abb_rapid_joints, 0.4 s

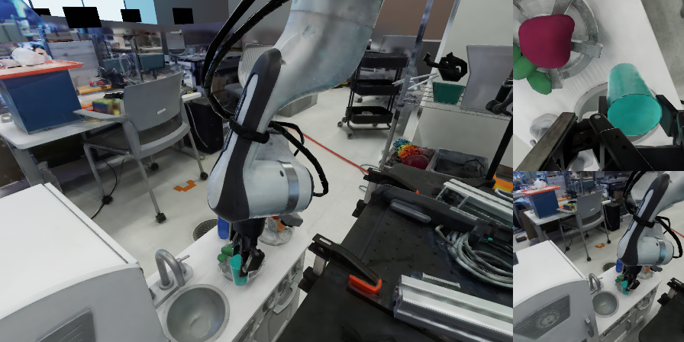R joints 3 69 10 -104 32 177 -90, 549 120 117, 7 20 -98, -90 44 3, 49. Camera 239 421 642, 56 -65 -52, -76 -65 0
MoveAbsJ [2.8,68.7,9.6,-103.5,32.2,177.0,-90.0], vmax, fine, tool0;
g_MoveTo 48.8;

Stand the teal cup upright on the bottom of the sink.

MoveAbsJ [18.4,75.0,3.6,-91.4,37.5,175.6,-72.7], vmax, fine, tool0;
g_MoveTo 8.2;
